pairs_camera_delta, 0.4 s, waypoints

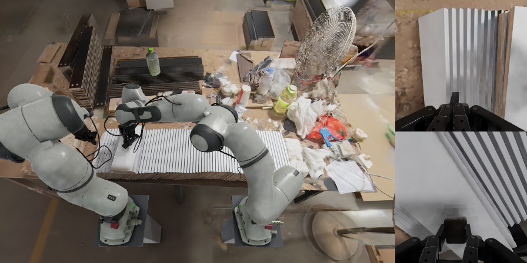R -389 60 1165, -24 77 59, 80 50 -32, 33. L -571 60 1154, 21 56 80, 98 -10 -18, 0. Camera 1255, 2 -51 -86

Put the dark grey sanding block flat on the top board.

R: position x=-3 y=+7 z=+11 rotation rx=-0.1 ry=-0.5 rz=+0.0 grip=-33 | L: position x=+0 y=+0 z=+0
